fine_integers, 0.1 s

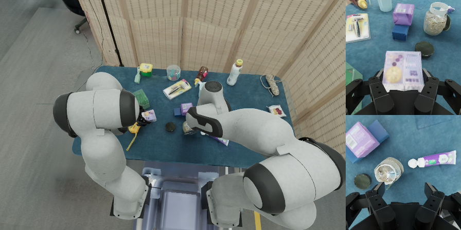R 352 -105 176, 0 0 -100, -44 -90 0, 75. L 403 209 86, 26 -67 -69, -93 -37 1, 64. Camera -113 26 1106, 47 3 -88, 8 -100 1
35187,-10510,17611,-30559,7149,-56,7504,40262,20855,8610,21014,-14246,8931,6400

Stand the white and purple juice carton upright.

35191,-10512,17618,-30573,7157,-45,7515,40058,20778,9159,21004,-14228,8919,2474
